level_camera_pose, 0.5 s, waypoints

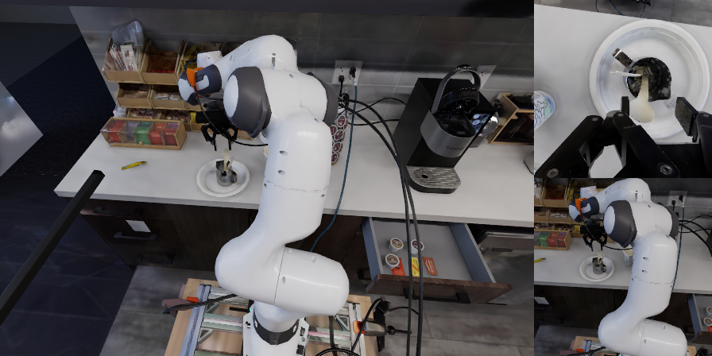R -172 681 776, 4 98 -21, -100 3 -4, 52. Camera 852, 0 74 67, 100 0 0
R457670444504598479400503496052

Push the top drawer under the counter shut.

R476668430503598483400503497045
